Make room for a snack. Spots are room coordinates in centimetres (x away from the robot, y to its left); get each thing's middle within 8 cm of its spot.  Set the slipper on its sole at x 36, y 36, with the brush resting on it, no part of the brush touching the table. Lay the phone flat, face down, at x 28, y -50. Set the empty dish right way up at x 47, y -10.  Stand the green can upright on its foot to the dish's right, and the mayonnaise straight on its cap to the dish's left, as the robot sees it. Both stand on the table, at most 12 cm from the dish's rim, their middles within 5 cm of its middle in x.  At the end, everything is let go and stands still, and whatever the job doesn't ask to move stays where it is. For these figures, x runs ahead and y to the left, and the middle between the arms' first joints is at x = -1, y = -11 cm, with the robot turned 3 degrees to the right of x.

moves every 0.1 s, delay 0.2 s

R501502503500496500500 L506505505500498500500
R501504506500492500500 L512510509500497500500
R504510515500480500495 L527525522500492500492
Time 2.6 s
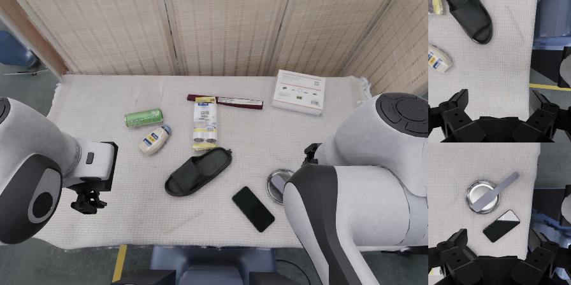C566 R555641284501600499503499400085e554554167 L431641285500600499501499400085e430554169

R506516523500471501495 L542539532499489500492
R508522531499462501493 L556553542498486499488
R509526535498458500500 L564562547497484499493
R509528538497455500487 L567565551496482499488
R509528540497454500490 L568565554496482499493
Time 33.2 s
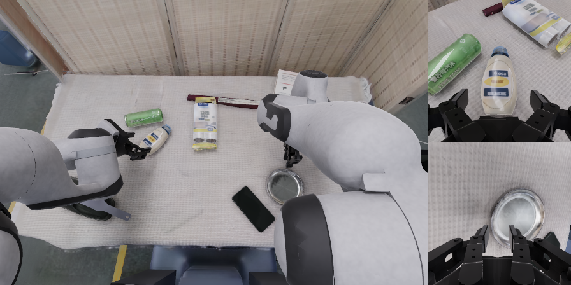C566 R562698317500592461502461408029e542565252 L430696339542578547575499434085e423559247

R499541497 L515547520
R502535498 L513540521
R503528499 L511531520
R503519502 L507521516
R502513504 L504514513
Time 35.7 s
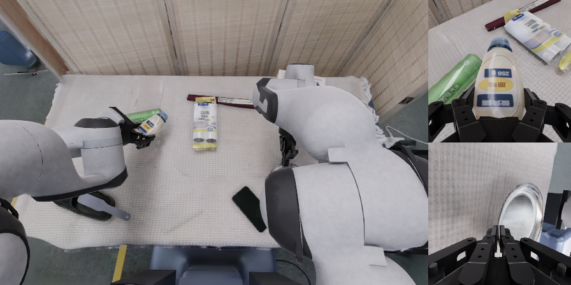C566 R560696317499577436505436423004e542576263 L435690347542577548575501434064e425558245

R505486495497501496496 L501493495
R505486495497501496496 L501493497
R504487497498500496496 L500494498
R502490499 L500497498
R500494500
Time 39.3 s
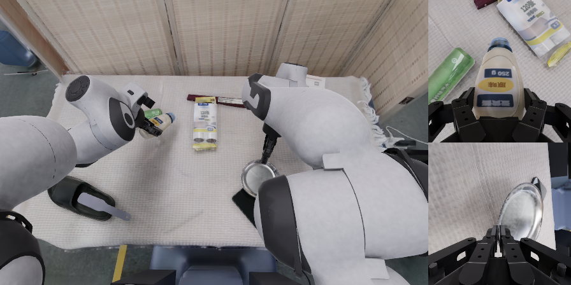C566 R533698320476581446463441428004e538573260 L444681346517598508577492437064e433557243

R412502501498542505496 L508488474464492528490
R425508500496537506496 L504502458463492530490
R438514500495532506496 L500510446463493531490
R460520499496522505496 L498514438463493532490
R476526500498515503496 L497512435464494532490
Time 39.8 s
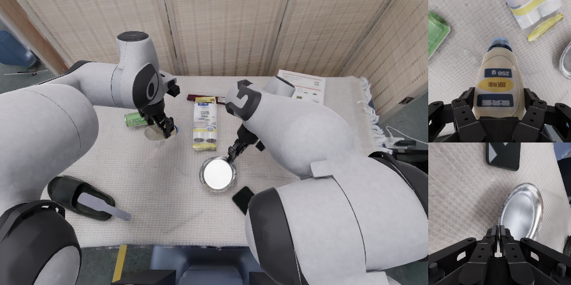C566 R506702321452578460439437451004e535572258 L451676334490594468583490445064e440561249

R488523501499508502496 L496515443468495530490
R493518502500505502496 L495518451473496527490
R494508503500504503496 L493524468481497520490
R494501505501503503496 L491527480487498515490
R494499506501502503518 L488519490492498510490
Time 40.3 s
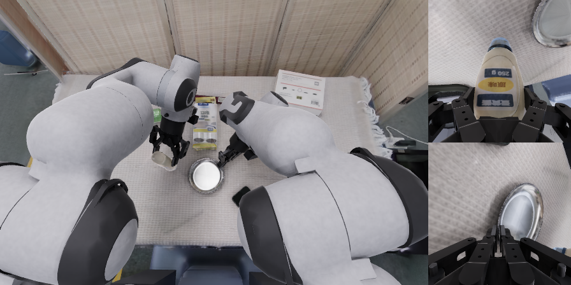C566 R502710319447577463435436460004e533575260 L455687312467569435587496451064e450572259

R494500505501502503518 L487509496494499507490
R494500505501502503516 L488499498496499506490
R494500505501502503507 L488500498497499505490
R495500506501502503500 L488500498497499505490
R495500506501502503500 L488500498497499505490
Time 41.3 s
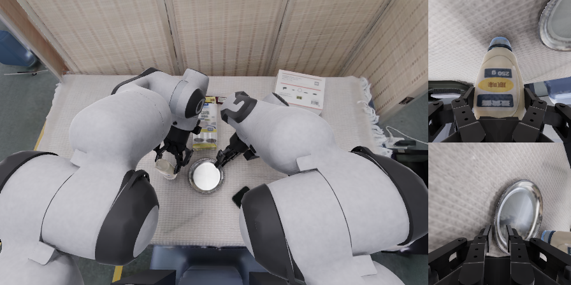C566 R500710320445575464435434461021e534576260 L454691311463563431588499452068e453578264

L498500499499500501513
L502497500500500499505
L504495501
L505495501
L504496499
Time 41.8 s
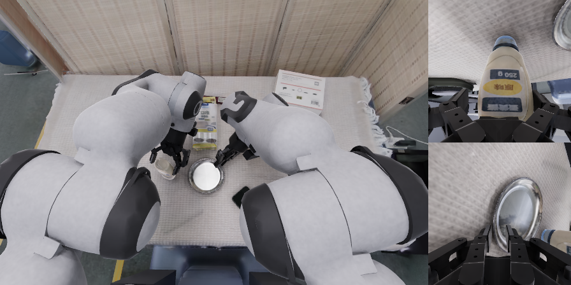C566 R500710320445575465436434461021e534576261 L451692311462561430588501453084e453579265

L503497498
L502498497
L502498497
L501498497
L501499497
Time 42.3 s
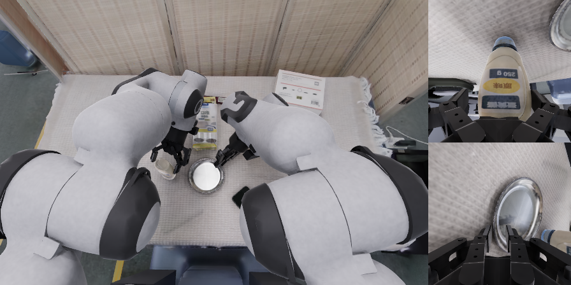C566 R500710321444575465436434461021e534576261 L452691311462562431588500452084e453579265

L500500497
L500501497
L500501497
L500501498
hold
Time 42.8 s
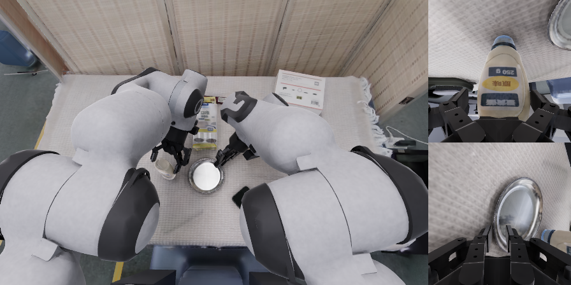C566 R500710321444575465436434461021e534576261 L452691311462561431588500452084e453578264

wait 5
R502495501 L500501500
R503489502 L501501500
R509474505501500499500 L502501500
R515458508502499498500 L502501499
R528442514504498495509 L505497504
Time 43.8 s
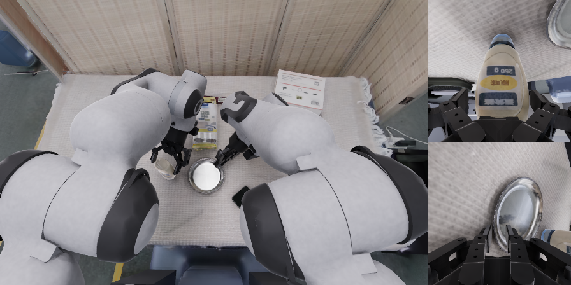C566 R500710321444575465436434460021e535574260 L453691310463562430588499452084e452578264

R540429516506497492509 L507493508
R551424520510496487519 L514482521
R559423522512495483512 L520471532
R562426522514493480522 L527466537499502498500
R563429523515493478514 L531468538499504496500
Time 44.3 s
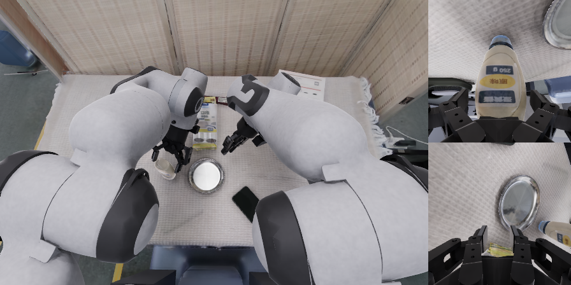C566 R515689333456586473432449448041e539567252 L456686314464563432588499453084e453578264

R563433524516492477525 L536484525499510489500
R563435525516492477517 L539498511498515483500
R563437525515493476527 L543512493498521477500
R563438525515493476519 L545519482500525473500
R553447520512495480518 L545520473502528472500
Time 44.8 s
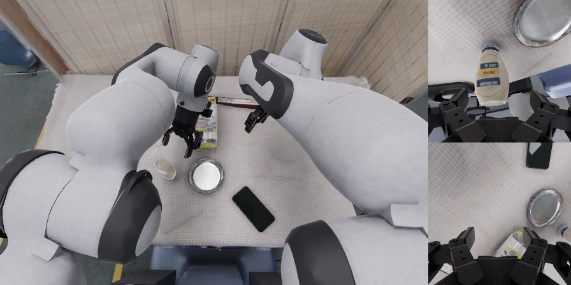C566 R535669345480597488430477432067e543559244 L468680321466570437580485442084e453577263

R543456514510496484510 L543517466503530471500
R528472505506499490500 L541515463504532472500
R517483498503501493500 L540514462504533473500
R511490494501502496500 L539514462505534474500
R508492493500502497500 L539515463506534475500
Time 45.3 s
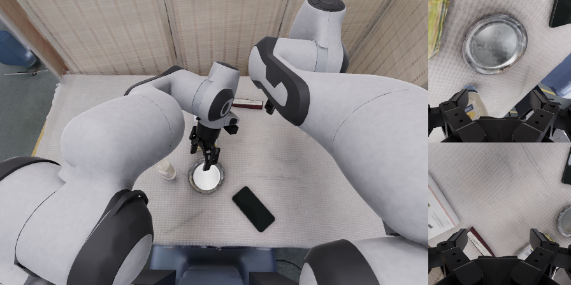C566 R548656353497600500434498425085e545556239 L487688313474583452542465417084e454570256

R509492493500503497500 L539516464507535476500
R509492493500503497500 L539517464508536478500
R508492493500503498500 L539517464509537480500
R504493493 L540517465509538481500
R501496493 L541516466511539483500
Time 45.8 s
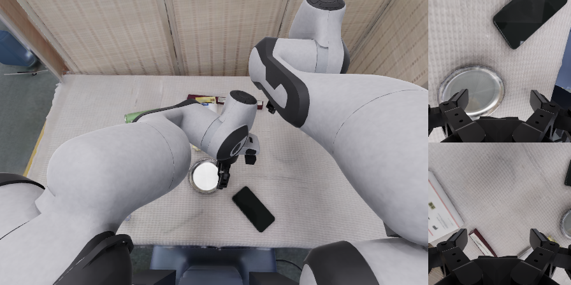C566 R550655353500600500433500426085e546556239 L504695301484594470491468406084e453563247

R500499493 L541516468512540484500
R499501494 L540517469513541487500
R499502497 L540517469514541488500
L535515474513536491500
L529513479511530493500
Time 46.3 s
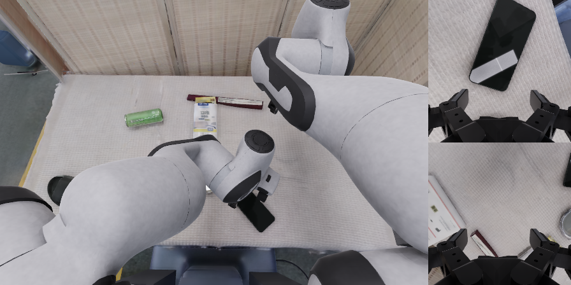C566 R550654351500600500432500427085e546555237 L523702288496600491439491421084e455560241

L518508489507520496500
L509505496504511498500
L504504502502506500500
L502503503502504500500
L502503503502503501500
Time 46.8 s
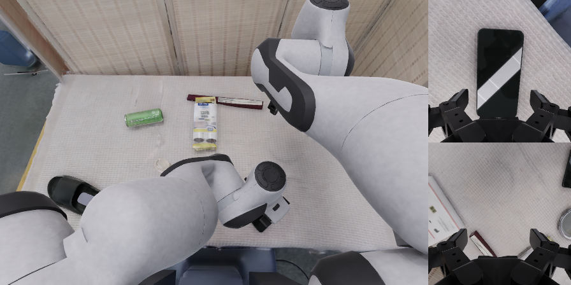C566 R550654351500600500432500427085e546555237 L528704283500600499425499434084e458560239

L502503503502503501500
L502504502
L502504502
L503503501
L503503500
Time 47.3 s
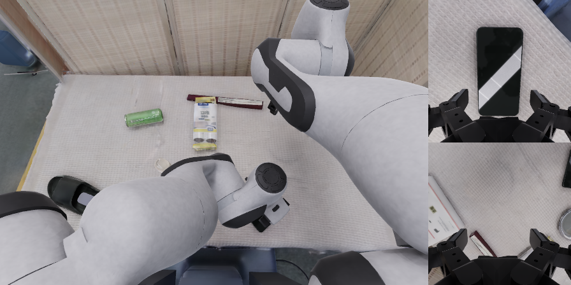C566 R550654351500600500432500427085e546555237 L528704284500600500423500437084e458561239

L503503500
L503502501
L503501502
L502500502
hold
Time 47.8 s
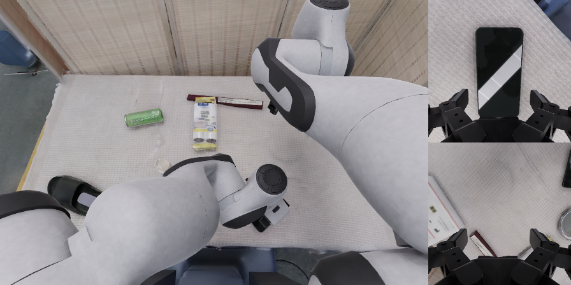C566 R550654351500600500432500427085e546555237 L528705283499600500423500436084e458561240

hold
hold
hold
L498503500
L498507500
L497515500
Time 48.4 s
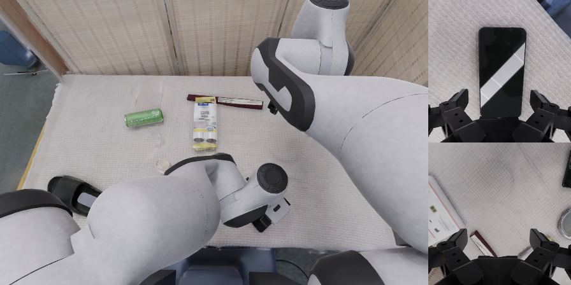C566 R550654351500600500432500427085e546555237 L529705284500600501423500436084e459562241

L498521500
L499523500
L500522499
L502517500
L503512501
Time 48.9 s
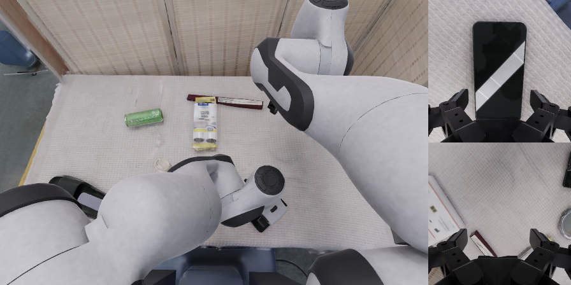C566 R550654352500600500432500427085e546555237 L527711284499600500423499436084e460564243

L503507501
L503503501
L502500501
L502499501
L502499501
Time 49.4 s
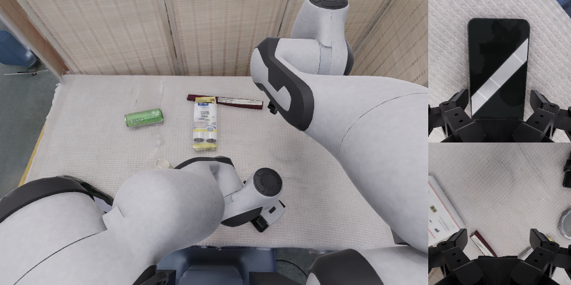C566 R550654352500600500432500427085e546555237 L528714284499600500423499436084e462566245

hold
hold
hold
hold
hold
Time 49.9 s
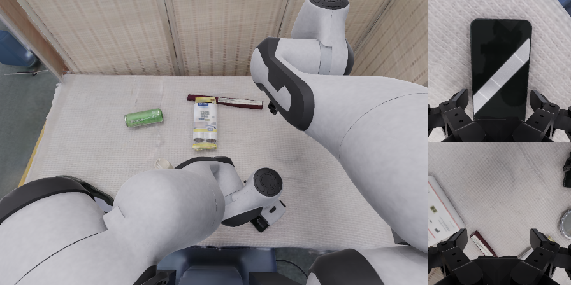C566 R550654352500600500432500427085e546555237 L528714284499600500423500436084e462566245

L499501500499500500460
L499502500499500500460
L499502500499500500460
L499502500499500500460
L499498499499500500460
L499494499499500500460
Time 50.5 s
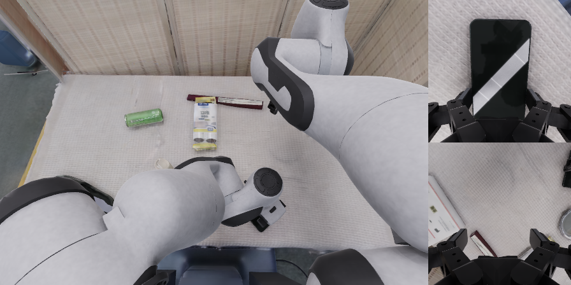C566 R550654352500600500432500427085e546555237 L528714284499600501423500436072e462566245

L497482501498499497490
L495471503497497495490
L489460509494493488490
L481453514492489483490
L471451519488485477490
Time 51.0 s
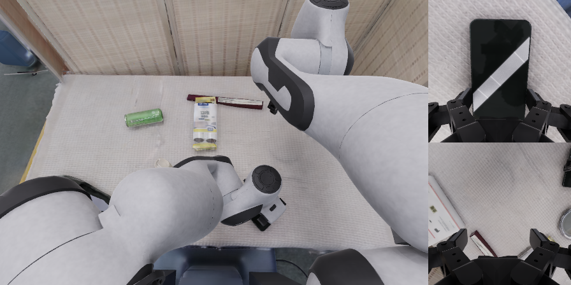C566 R550654352500600500432500427085e546555237 L529711285504600498426501433072e458564245

L463453522486482474490
L459456524483481472490
L459459523481481472490
R496495497502500503500 L463461520478482472490
R492490495503500506500 L469461519476483472490
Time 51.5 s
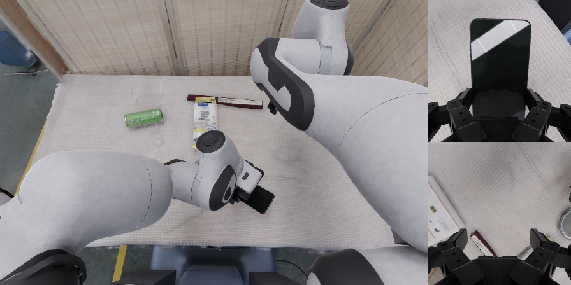C566 R550654352500600500432500427085e547555236 L517694297542589483450507414072e437559245

R482478488506501515500 L474459519474485472490
R474468482510502522500 L479457521473486471490
R466465473513503529500 L483456524471487470490
R462466467515503533500 L484456526470487469490
R459477462516503536500 L484457527468488468490
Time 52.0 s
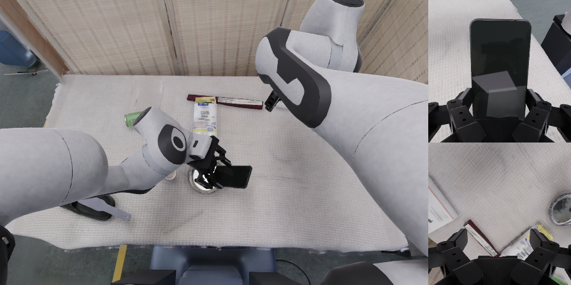C566 R543647351481598506431491428085e549553232 L505683304569567471469491405072e421560247

R458487460516504537500 L483457529466489468490
R459496460515504536500 L483457530464491469490
R460502460514505535500 L483456532463493469490
R461504460513505535500 L487460529469495473490
R462504461513504535500 L490464525474497477490
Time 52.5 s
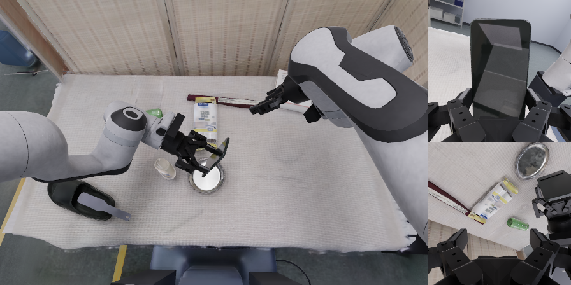C566 R526640341437574523439470427085e556548218 L494670313589527464475463411072e406569255

R462509461513504535500 L497472517484499483490
R460513460512503536500 L502476511491500488490
R460525461511502536500 L505479506495500491490
R460537462511501536500 L505480503497500493490
R468544470509501529500 L505481502498500494490
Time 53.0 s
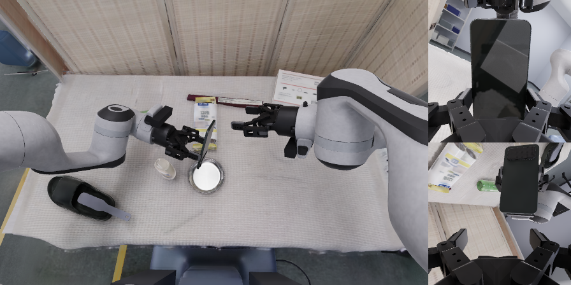C566 R509641328410525535457454422085e557549218 L490666319593505463471449419072e397580262

R476549478506501522500 L505481502499500495490
R486539488503501512500 L504484502500500496490
R493526494501500505500 L503489501
R497515496 L501494500
R498506497 L499498499
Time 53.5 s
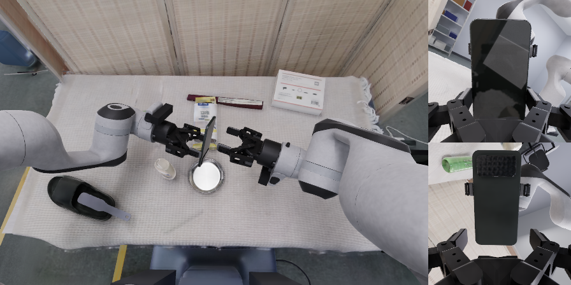C566 R502652321407500537468451419085e551552230 L492662319593500463468450419072e397581262

R498503497 L498500499
R498504496 L498501499
R498505496 L498501499
R498505496 L499501498
R499505496 L499501498
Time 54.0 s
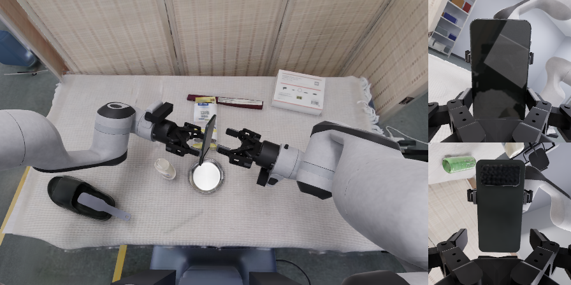C566 R501652321407499537468451419085e550553232 L492661320593500463468450419072e397581262

R500504497 L500501498
R500503497 L500501497
R500501498 L500501497
L500500498
hold
